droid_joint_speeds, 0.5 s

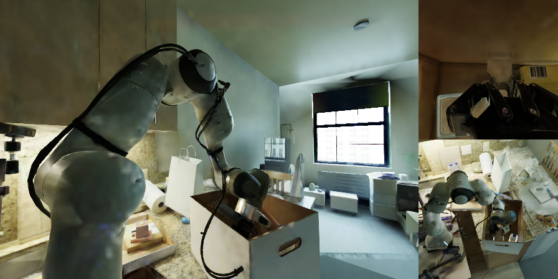R joints 1 29 -11 -129 18 129 1, 402 -50 68, -42 22 -88, 42 91 3, 36. Camera -107 -349 498, 81 59 1, 59 -81 -1

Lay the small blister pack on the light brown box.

[0.08, -0.45, -0.02, 0.03, -0.21, -0.10, 0.31, 1.00]
